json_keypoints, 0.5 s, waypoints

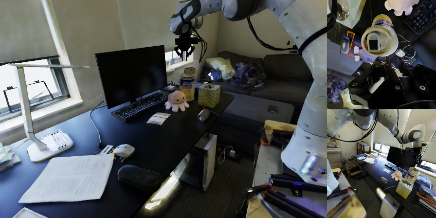R 677 -466 305, 16 -30 -94, 88 47 0, 23. Camera 154 598 499, 51 -74 -44, -84 -54 -5
{"arm": {"points": [658.6, -429.5, 417.6, 658.5, -476.1, 305.0, 696.4, -455.8, 304.8]}}

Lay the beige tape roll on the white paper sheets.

{"arm": {"points": [659.1, -425.4, 341.8, 658.7, -471.7, 229.1, 696.0, -452.5, 228.9]}}
